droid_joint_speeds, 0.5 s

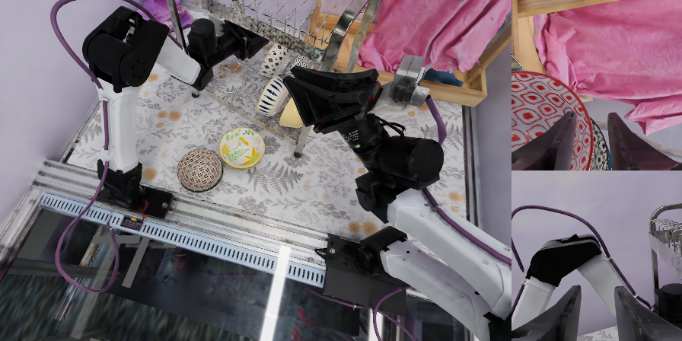R joints 41 53 22 69 -21 26, 169 -47 386, 30 76 58, 95 -28 -13, 24. L joints -13 124 60 64 20 -83, 511 87 154, 82 -57 0, -9 -13 99, 23. Camera -135 -64 705, 39 11 -91, 26 -96 0

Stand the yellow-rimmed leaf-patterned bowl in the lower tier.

[0.00, 0.00, 0.00, 0.00, 0.00, 0.00, 0.74, -0.04, -0.09, -0.04, -0.02, -0.14, 0.00, 0.74]
